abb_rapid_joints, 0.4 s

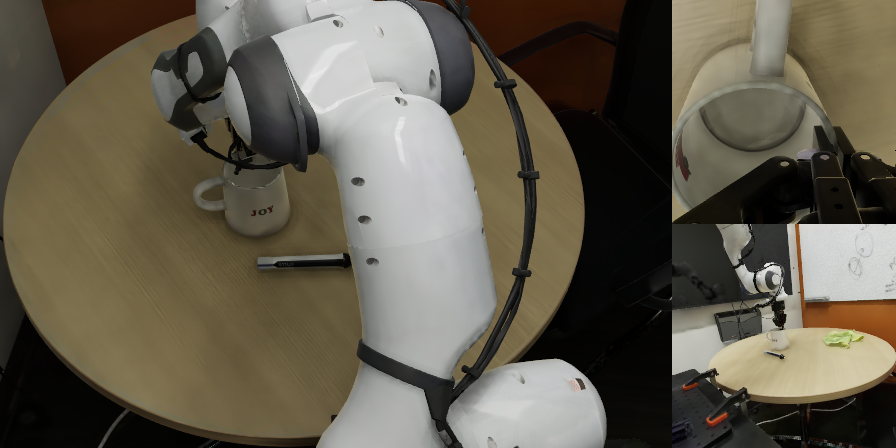R joints 17 41 2 -99 -3 144 89, 651 215 90, 7 2 -100, 94 35 7, 6. Camera -371 120 1168, 63 -3 -77, -5 -100 0
MoveAbsJ [16.5,40.9,1.8,-99.3,-3.1,144.4,89.2], vmax, fine, tool0;
g_MoveTo 5.6;

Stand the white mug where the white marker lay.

MoveAbsJ [16.3,40.6,2.0,-99.7,-2.9,144.0,88.6], vmax, fine, tool0;
g_MoveTo 39.8;
